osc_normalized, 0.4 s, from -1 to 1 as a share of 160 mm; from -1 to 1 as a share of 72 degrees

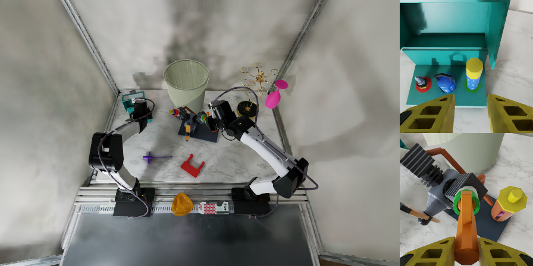R 310 -84 267, 63 31 -71, 37 -93 -8, 18. L 463 313 136, 79 25 -57, 30 -95 -1, 27. Camera -172 -11 952, 51 -2 -86, 0 -100 2

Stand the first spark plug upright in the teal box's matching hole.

[0.023, 0.016, -0.026, 0.143, 0.073, -0.160, 1.00, 0.000, 0.000, 0.000, 0.000, 0.000, 0.000, 0.42]
